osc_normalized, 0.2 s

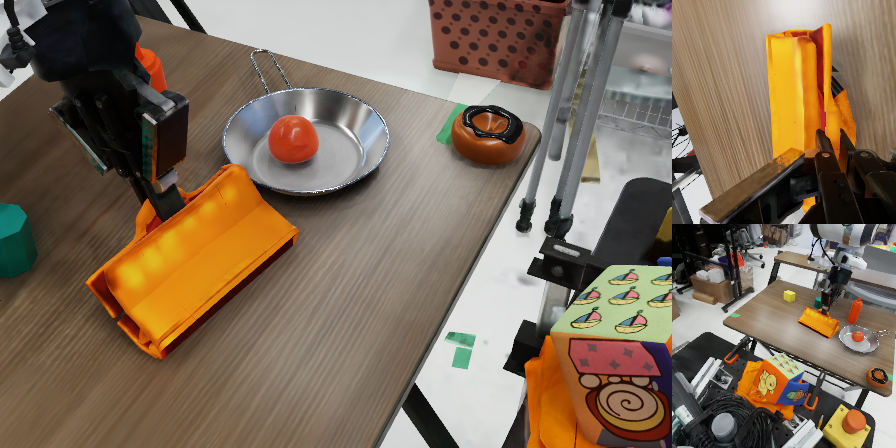R 620 -15 56, -39 3 -92, 91 -15 -39, 9. Camera 247 392 536, 36 -64 -68, -87 -49 0

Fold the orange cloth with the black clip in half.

[-0.002, -0.002, 0.002, 0.001, 0.002, 0.009, 1.00]
